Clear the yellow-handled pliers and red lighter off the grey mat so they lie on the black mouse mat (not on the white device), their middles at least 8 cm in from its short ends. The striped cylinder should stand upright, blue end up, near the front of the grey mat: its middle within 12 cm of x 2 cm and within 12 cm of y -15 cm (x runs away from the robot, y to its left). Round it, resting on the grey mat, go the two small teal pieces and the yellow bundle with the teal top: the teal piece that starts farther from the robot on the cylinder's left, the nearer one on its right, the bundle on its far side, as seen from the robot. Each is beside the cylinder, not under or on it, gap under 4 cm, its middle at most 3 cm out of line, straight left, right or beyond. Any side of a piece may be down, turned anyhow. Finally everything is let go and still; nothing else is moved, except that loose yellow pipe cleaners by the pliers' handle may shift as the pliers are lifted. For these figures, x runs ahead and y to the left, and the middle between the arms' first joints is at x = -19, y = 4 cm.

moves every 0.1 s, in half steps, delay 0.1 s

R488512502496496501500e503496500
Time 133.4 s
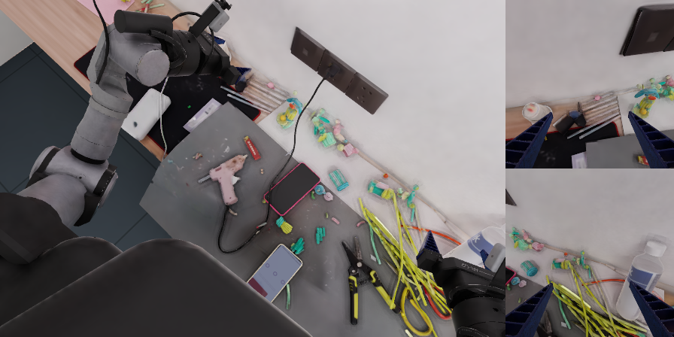C572 R599658265528558577594502465104e556631154 L489661376563560550562500422103e414642293

R458542502484482500500e514488502
R425578496470466501500e527476502
R402608476458458502500e535466505
R396622447452454500500e537460504
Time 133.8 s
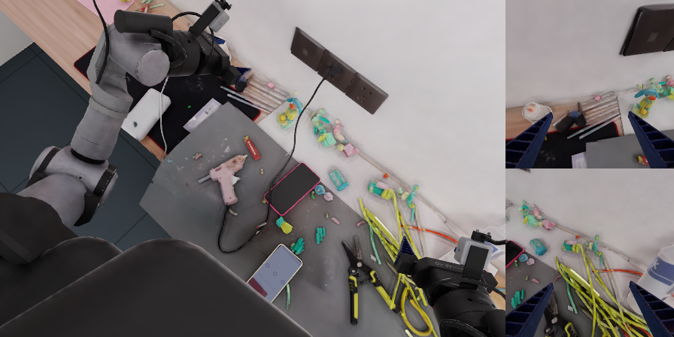C572 R588669264515569570598498481104e559627155 L489661376563560550562500422103e414642293

R401622420450454501500e535458503
R420606405451460503500e531460504
R445580408460468501500e524468504
R470546437476480501500e514478502
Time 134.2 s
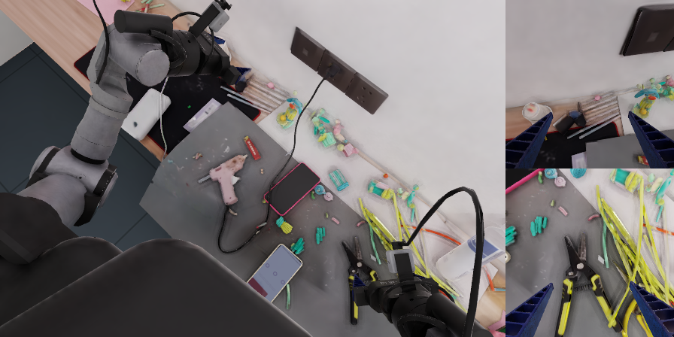C572 R569693248496590544599498514104e566620155 L489661376563560550562500422103e414642293

R489518473490494500500e506490501
R501504494
hold
hold
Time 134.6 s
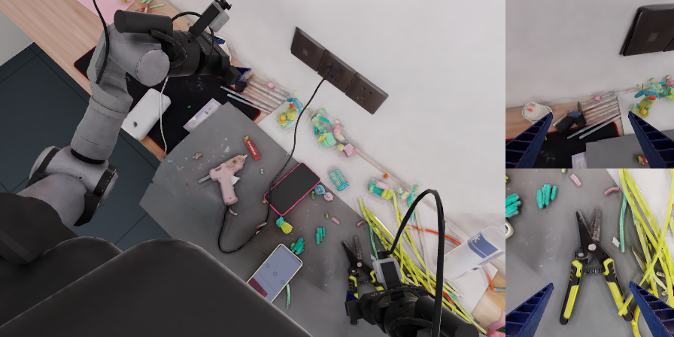C572 R567697242493593537598499519104e567618155 L489661376563560550562500422103e414642293

hold
R504516505500500500494
R505528509500502500494
R502522509
R501518507
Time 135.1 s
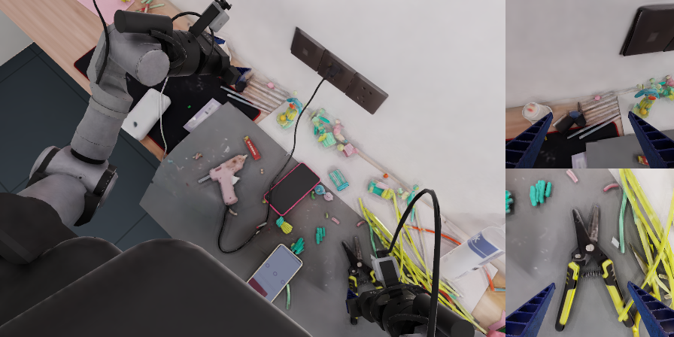C572 R567700243494593537598499519099e567619157 L489661376563560550562500422103e414642293

R501520507
R499520506
R499514506
R498510504
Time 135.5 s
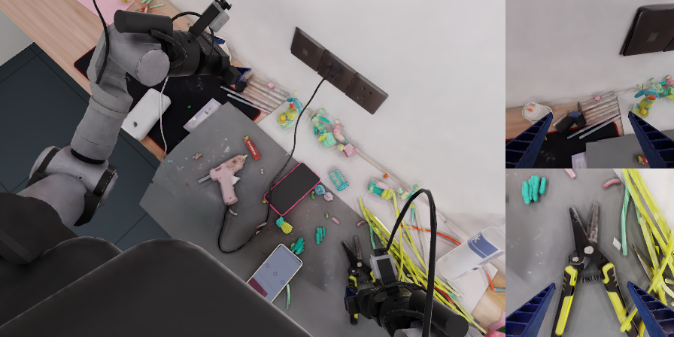C572 R568704244494593537598499518099e566622158 L489661376563560550562500422103e414642293

R498510504
R498512504
R498512504
R498512504
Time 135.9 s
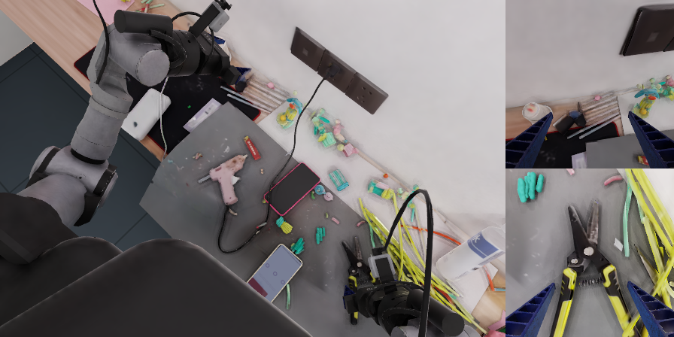C572 R567706244494593537598499518099e565623158 L489661376563560550562500422103e414642293

R500506503501502502460
R500502503501502502460
R500500503500502500460
R500502500500500500460
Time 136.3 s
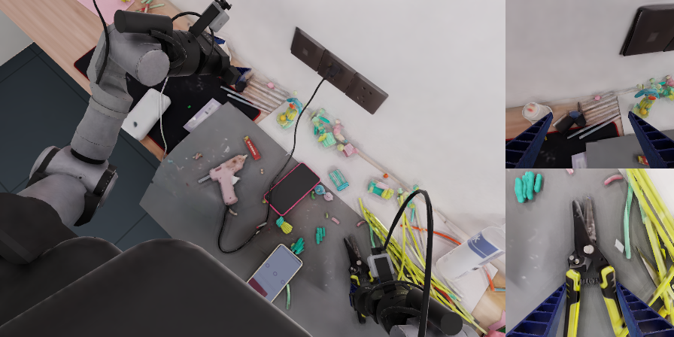C572 R568707245494593537598499518061e565624159 L489661376563560550562500422103e414642293

R497502500498500501460
R497502500498500501460
R499502498500500500460
hold
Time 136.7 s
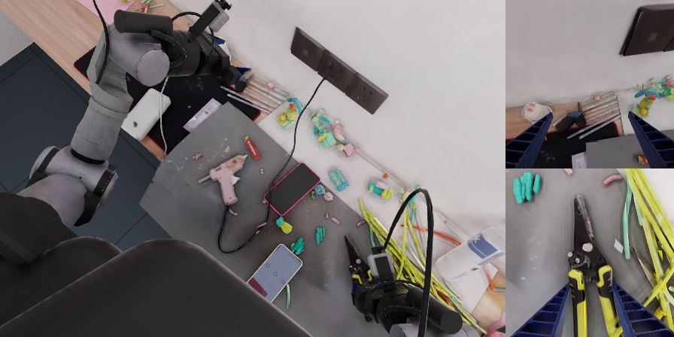C572 R568707245494593537598499518056e565624159 L489661376563560550562500422103e414642293

hold
hold
hold
R491500482
R481500467
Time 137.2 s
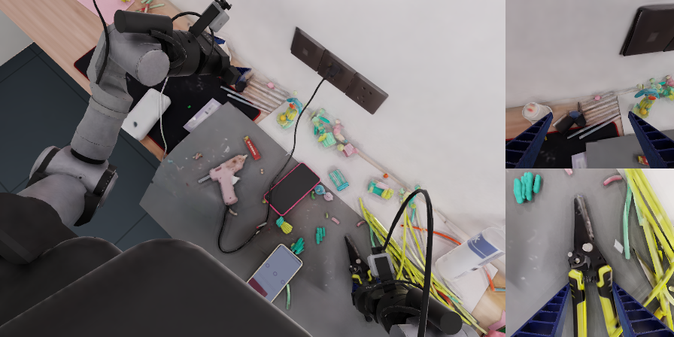C572 R567707245494593538598499518056e565623158 L489661376563560550562500422103e414642293

R478500456
R479500458
R478500456
R475500453
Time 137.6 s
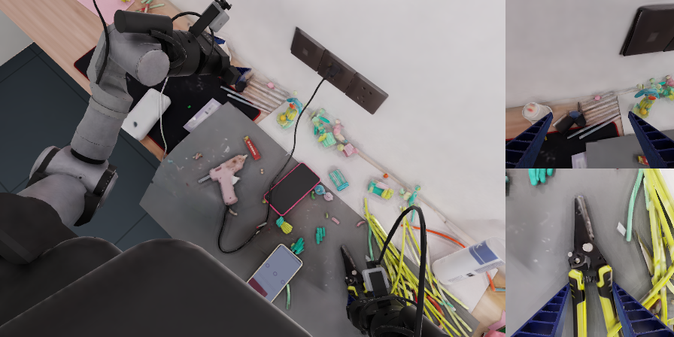C572 R564706238495592538598498518056e563620151 L489661376563560550562500422103e414642293

R470482460495492504490
R463468463493486508490
R451468465493476508490
R439476464495470507490
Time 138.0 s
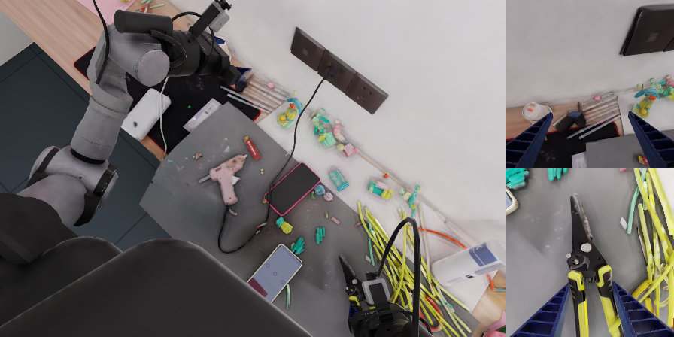C572 R562700233494592539596496526057e564613147 L489661376563560550562500422103e414642293

R437490469495468507490
R434502471493466508490
R431514471495470509490
R433520474495476509490
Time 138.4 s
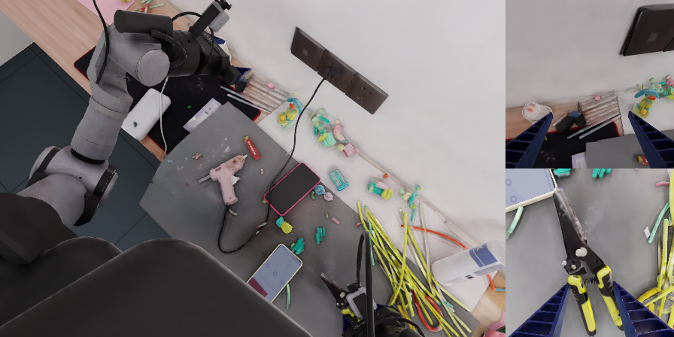C572 R556698230487593535587494549059e566608146 L489661376563560550562500422103e414642293

R449516477495486509490
R455520479493494511490
R460524478493498511490
R464526477495498509490
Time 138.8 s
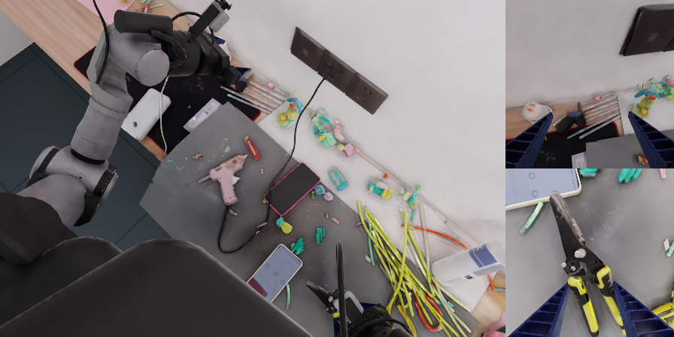C572 R551701229483592534582494557060e566609146 L489661376563560550562500422103e414642293

R469524476493498508490
R471522477493500508490
R490516490
R500512500
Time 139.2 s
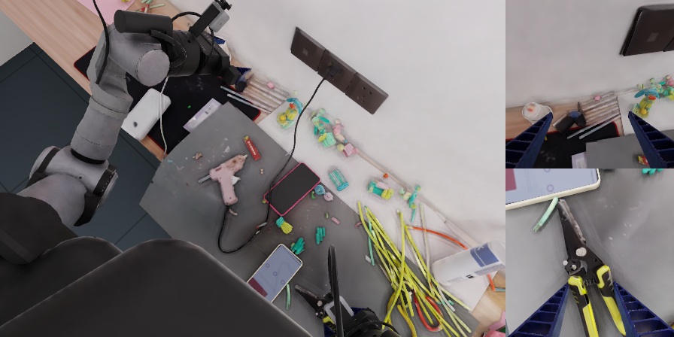C572 R546705226478593531581499558060e564611146 L489661376563560550562500422103e414642293

R499512498
R497506500
hold
hold
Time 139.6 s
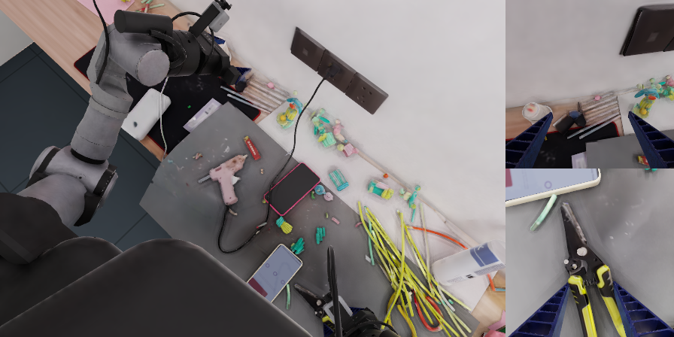C572 R546706226479593531581499558059e564612146 L489661376563560550562500422103e414642293

hold
R499502498500500500532
R500502500500500500532
R500502500500500500526
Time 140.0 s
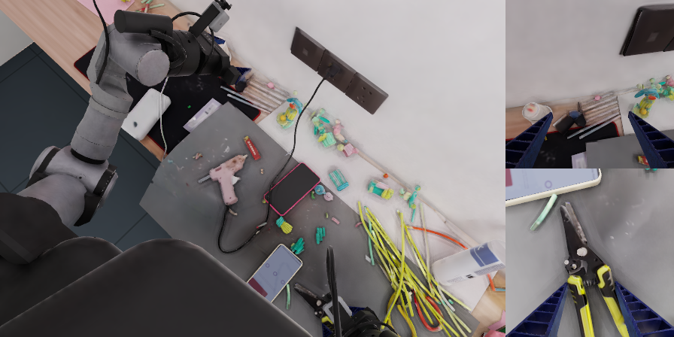C572 R546706226479593531581499558074e564612146 L489661376563560550562500422103e414642293

R501500502500500500507
hold
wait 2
R505474496
R507448492
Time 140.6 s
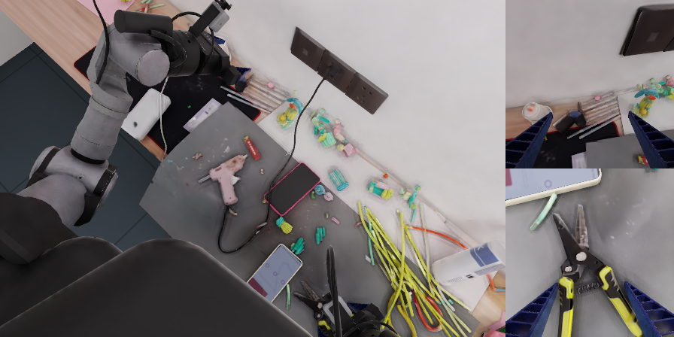C572 R546706225478593531582500558090e564611146 L489661376563560550562500422103e414642293

R530434486500504497500
R545432482499510498500
R567436478499514498490
R578440476502516499490
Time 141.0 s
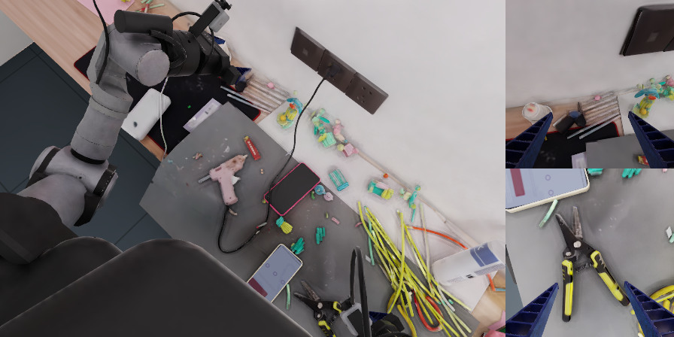C572 R553693222479593532585501553088e568595144 L489661376563560550562500422103e414642293

R586444473500520497487
R583444472498520497492
R583442472498518497489
R586440473500520497493
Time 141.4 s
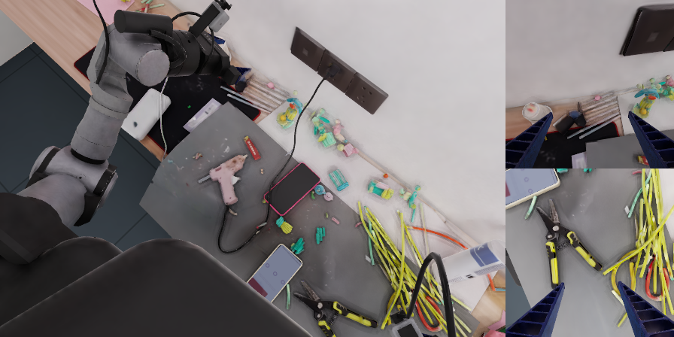C572 R569680217484593534591500542072e566578142 L489661376563560550562500422103e414642293

R585440476502522499490
R584440477502522499492
R572450481500518497492
R559460484499514498495
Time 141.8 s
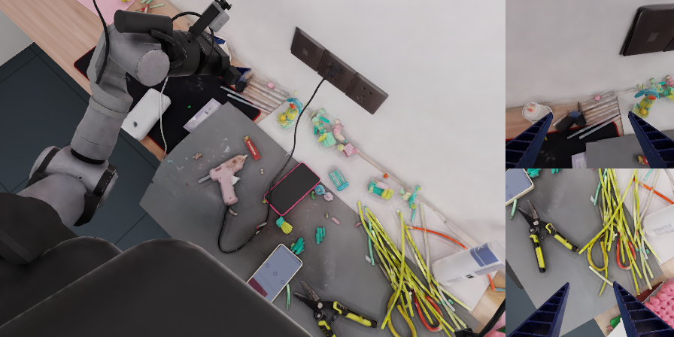C572 R585668212490593536596500528059e560581135 L489661376563560550562500422103e414642293

R532478492500506500500
R513492500
hold
hold
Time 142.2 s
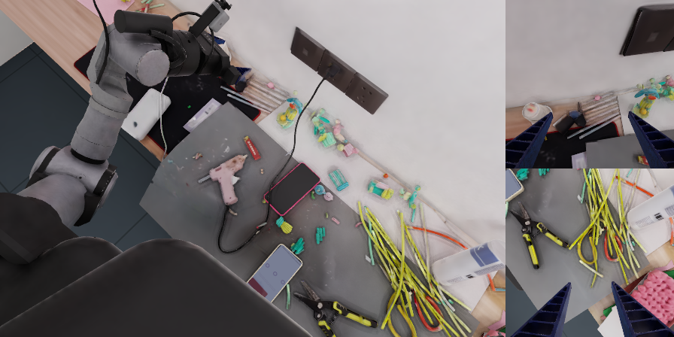C572 R591665210491593537597500523056e561581136 L489661376563560550562500422103e414642293

hold
R501522507496498498495
R500546516493496498495
R498562520492494499490
R498566520490492497492
R499546511493494498500
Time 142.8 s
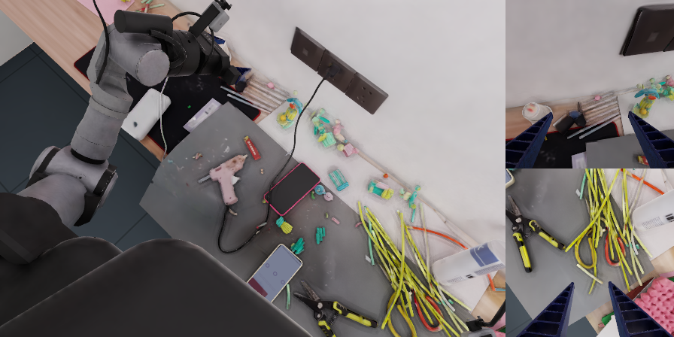C572 R591674214492594532596499527046e567576144 L489661376563560550562500422103e414642293

R499546508493496498493
R501560517490496497493
R506546501489496496500e537430639
R501550494490494497493e523496584
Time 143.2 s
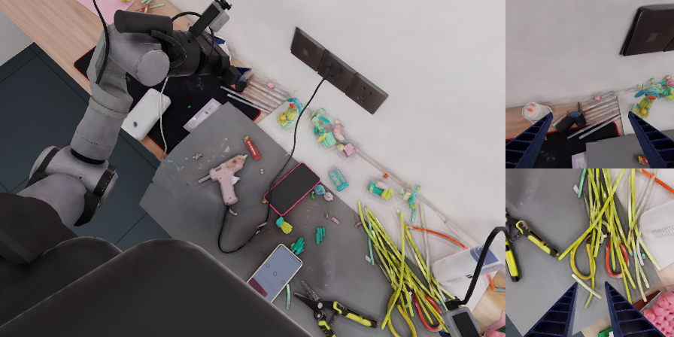C572 R591684218492596528595499530038e576562165 L489661376563560550562500422103e414642293

R498546507494496499493
R500538510493496498500
R498532507494496499500
R499520506e507516512
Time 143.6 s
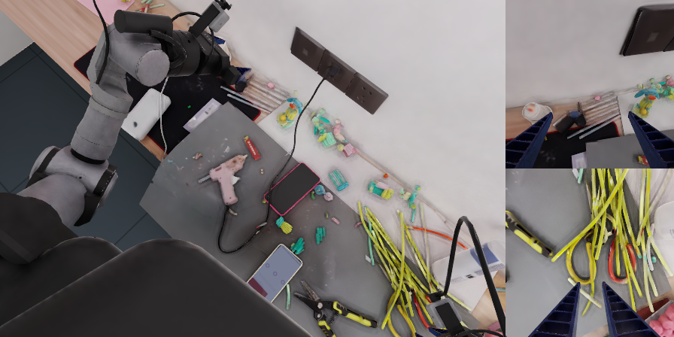C572 R591692220493597523594499533032e580562180 L489661376563560550562500422103e414642293

R501516504e507516505
R501516504497500500500
R498516504
R499512506
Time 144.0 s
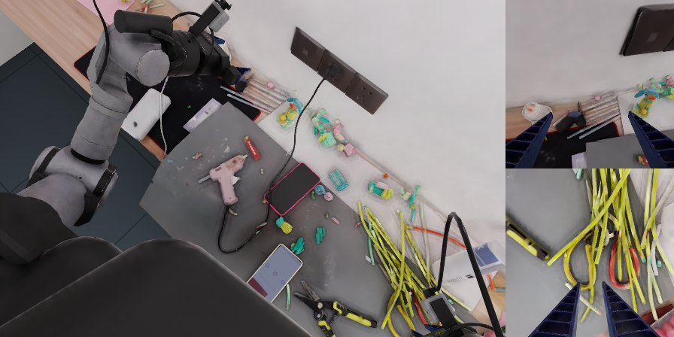C572 R591696221493597521594500534031e581565183 L489661376563560550562500422103e414642293

R500512503499498498500
R501512504
R498514501497498500500e504514505
R498510501e503512498
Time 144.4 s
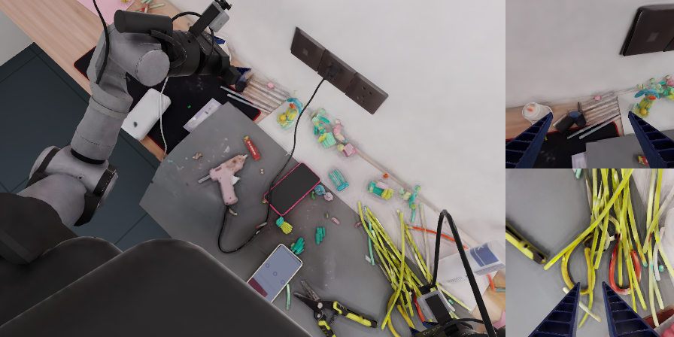C572 R591698221493598520594499535031e582566186 L489661376563560550562500422103e414642293

hold
hold
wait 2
R502514499500500500493
R502528499500500500493
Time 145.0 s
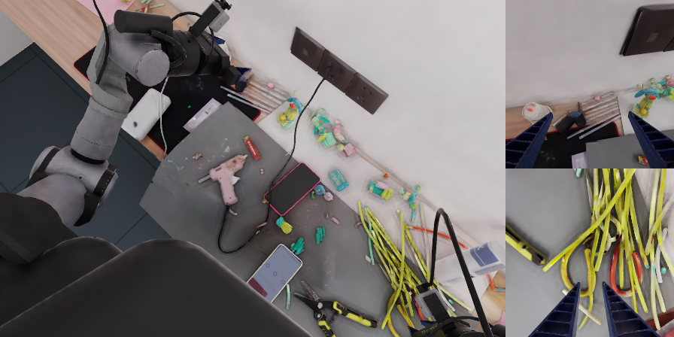C572 R591699222493598520594499535030e582568186 L489661376563560550562500422103e414642293

R498534501500500500495
R498536501
R502528503
R507520505
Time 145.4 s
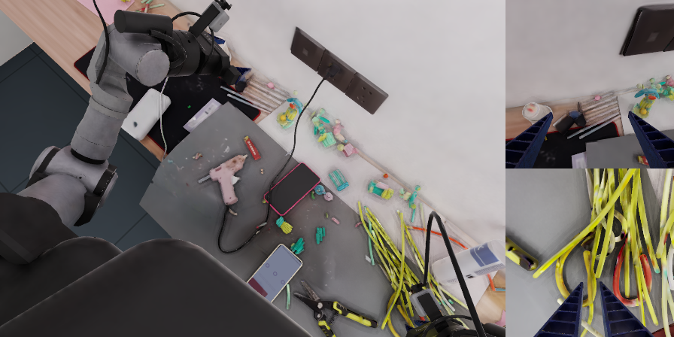C572 R591706221493598520594500535024e583573189 L489661376563560550562500422103e414642293

R510510510
R512504508
R516502510
R519500511
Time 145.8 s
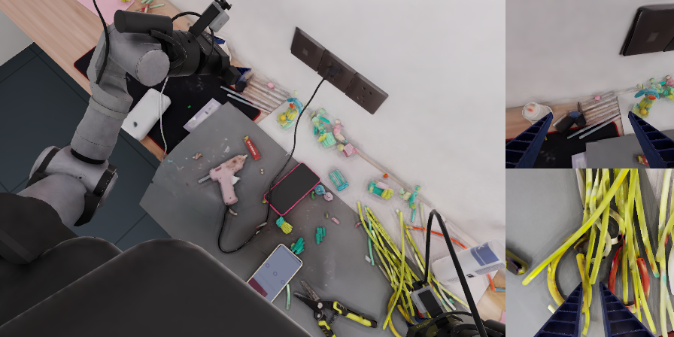C572 R593708223493598519594500535024e584576189 L489661376563560550562500422103e414642293

R512500508
R509500505e500510484
R509500505e502512483
R512500508
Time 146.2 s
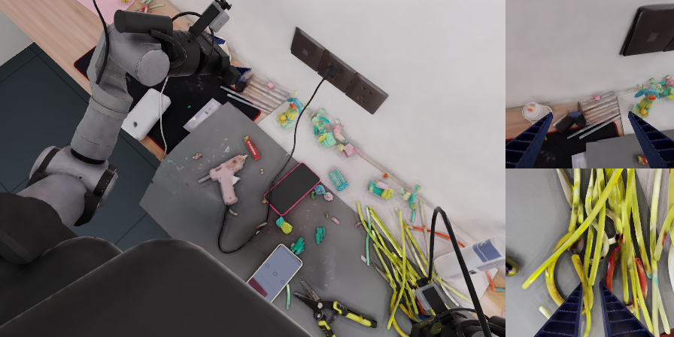C572 R596708224493598519594500535024e584578187 L489661376563560550562500422103e414642293

R508500507
R509500505
R511500507
R507500505
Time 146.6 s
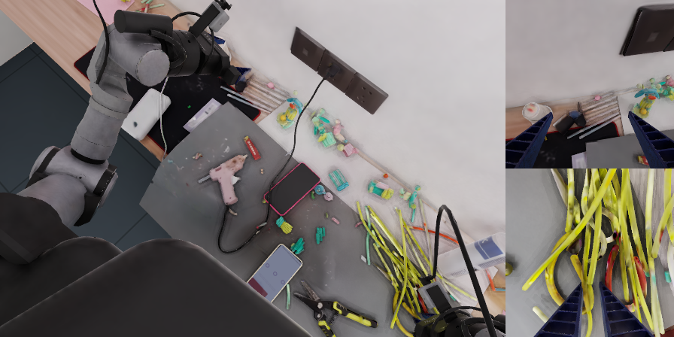C572 R598708225493598520594500535024e584579187 L489661376563560550562500422103e414642293

hold
hold
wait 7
R497480500
R496460498
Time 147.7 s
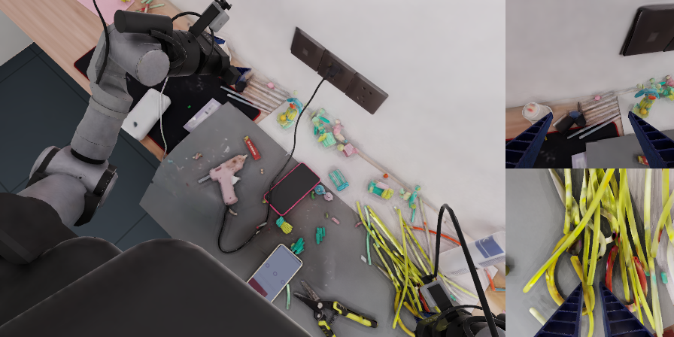C572 R598707226493598520594500535024e584578186 L489661376563560550562500422103e414642293

R492446503500506500500
R486440511500512500500
R474458526500522500508
R466478535500532500508
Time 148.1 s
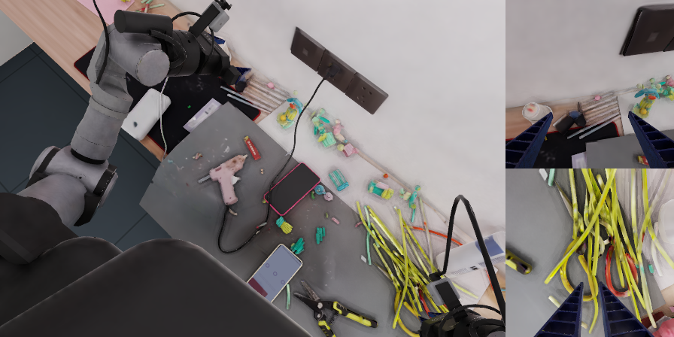C572 R596697227495598520596499527025e583570185 L489661376563560550562500422103e414642293

R457488539500534500510
R457488539500534500507
R459492538500532500510e487476561
R460496537500534500507e485484558
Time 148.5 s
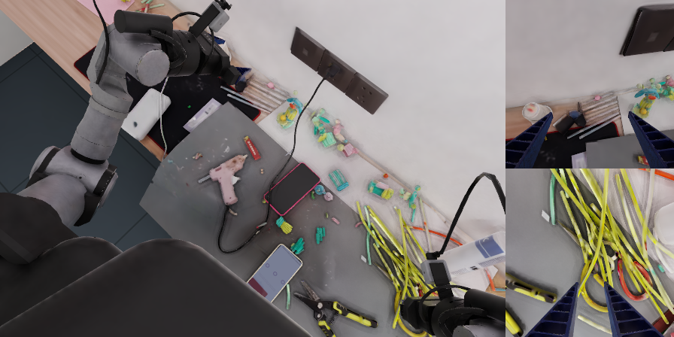C572 R587694236501598521600500500038e581564195 L489661376563560550562500422103e414642293

R460504537500534500508
R473504524500518500505
R471508528500520500500
R465514533499534498506
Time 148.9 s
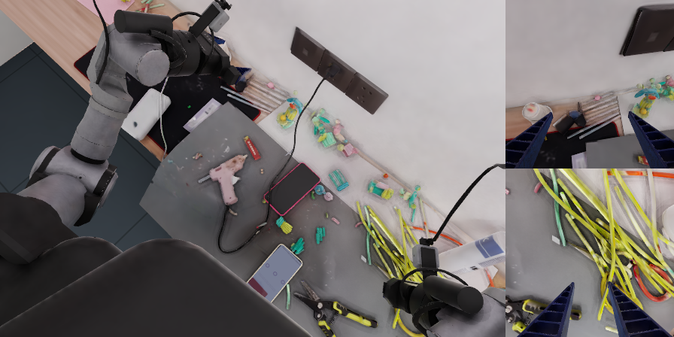C572 R581695242505598520598499478047e579564205 L489661376563560550562500422103e414642293

R454516542500534500506
R459520538501532502507
R463524534501530502500
R479534522500518500500
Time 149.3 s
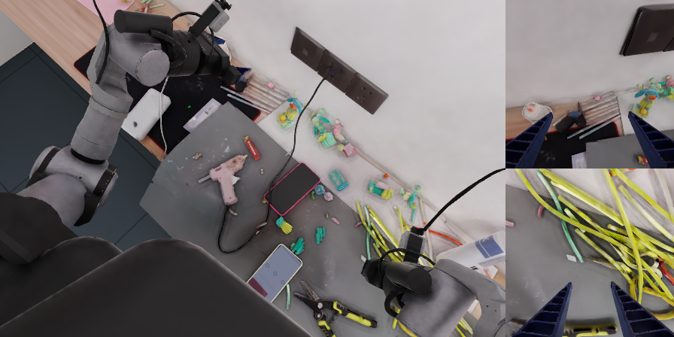C572 R573699249510598519588500453055e579570210 L489661376563560550562500422103e414642293

R490540513500508500500
R501526502
R504520502
R508524504
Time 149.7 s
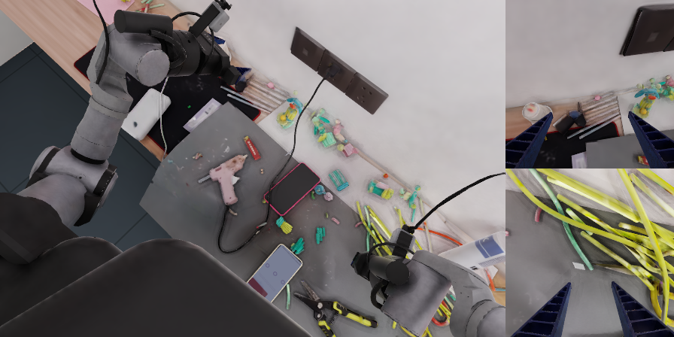C572 R571705251511598518585500448056e579576214 L489661376563560550562500422103e414642293

R512518506
R519506508
R515502503
R514500504e504508489
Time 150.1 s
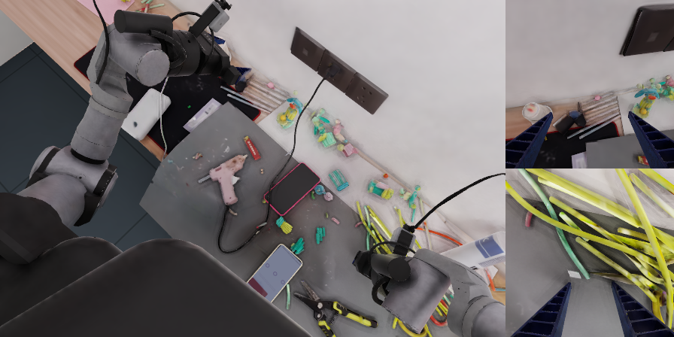C572 R573708252511598518585500448056e578579215 L489661376563560550562500422103e414642293

R514500504e506508488
R518500503
R515500503
R515500503
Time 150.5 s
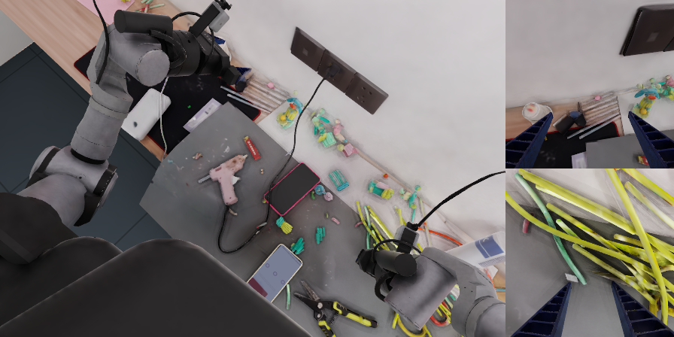C572 R574708253511598518585500448056e579579214 L489661376563560550562500422103e414642293

R517500502
R516500500
R510500500
R507500499e504506492
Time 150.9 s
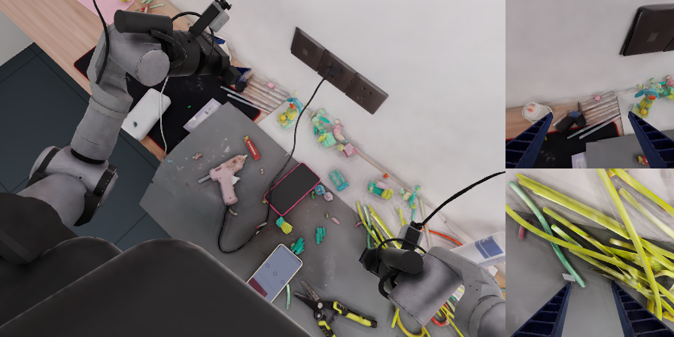C572 R576708254511598518585500448056e579579214 L489661376563560550562500422103e414642293

R504500499e504506492
R504500499
R504500499
R504500499
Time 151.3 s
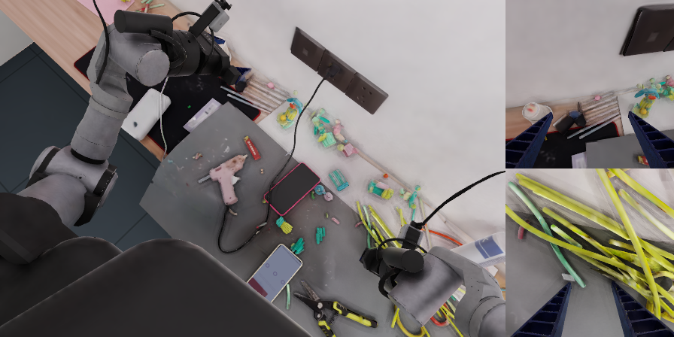C572 R577708254511598518585500448056e579579213 L489661376563560550562500422103e414642293

R504500499
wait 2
R498482497
R495466497
R499442496502496499500
R506426488503494498500
R522424470509492495500
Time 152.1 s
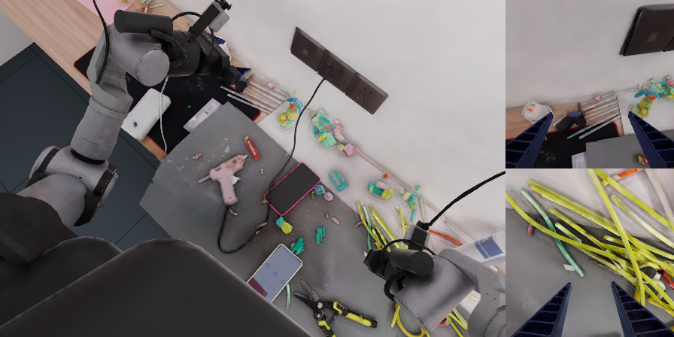C572 R577699252512598518586499449056e580573207 L489661376563560550562500422103e414642293

R534428453513486494500
R540432440513484494500
R540430445513484494500
R534442453512488496500
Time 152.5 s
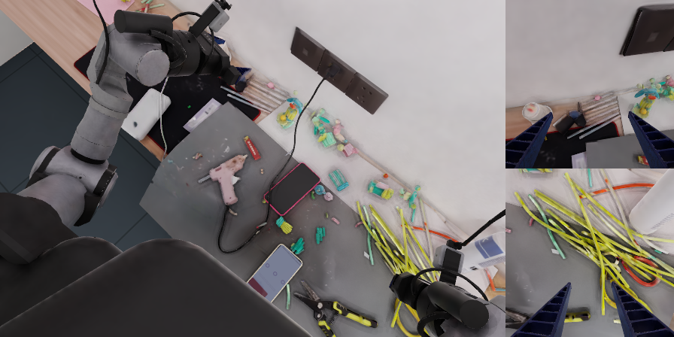C572 R586684242514595528591499458056e581564186 L489661376563560550562500422103e414642293

R527452463512492496500
R513474482506496498500
R502492499
R498498504
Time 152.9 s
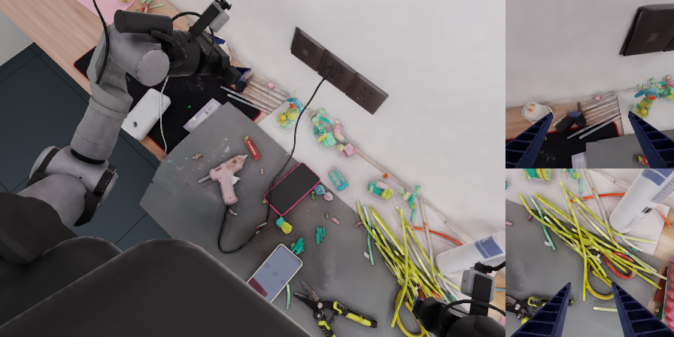C572 R591676235514593534593499463056e577563167 L489661376563560550562500422103e414642293

hold
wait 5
L503526478499502506500e493506488
L509586421497510515500e476522457
L516646347490520523500e458534421
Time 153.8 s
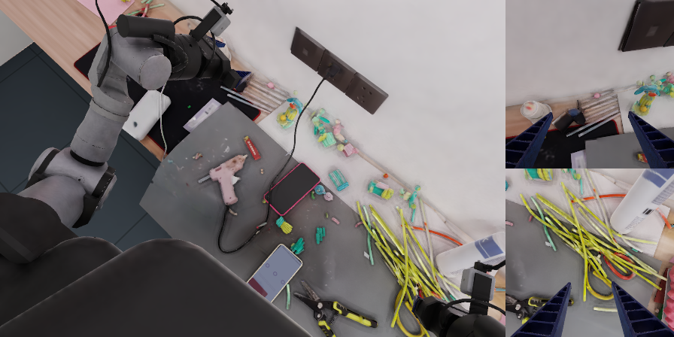C572 R590676236514593534593499463056e577562168 L490666373561562549561502421103e412643290

L519662293485526522500e447534401
L520628290484524515500e451524403
L514574351489516506500e468512434
L506526437496508501500e485504471
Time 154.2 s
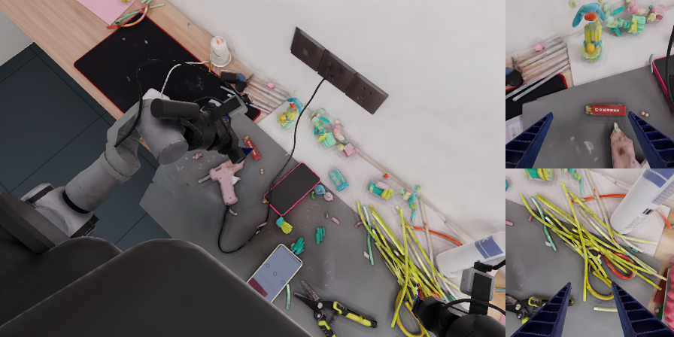C572 R590676236514593534593499463056e577562168 L493694335558574533548502412103e404649274

L500504487
hold
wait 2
L508512504
L513526510
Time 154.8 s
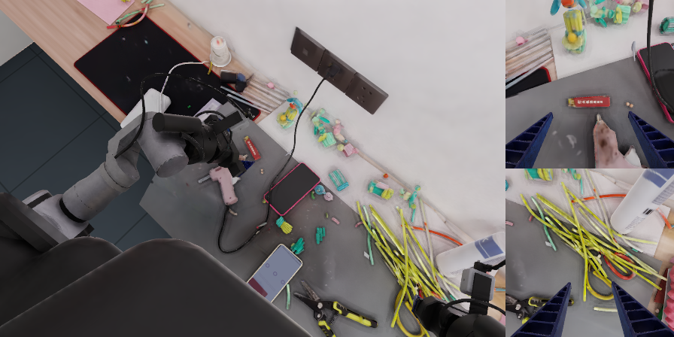C572 R590676236514593534593499463056e577562168 L494696331559575531546501411103e403649270

L514532512500498500500
L513530510
L509522505
L507518505
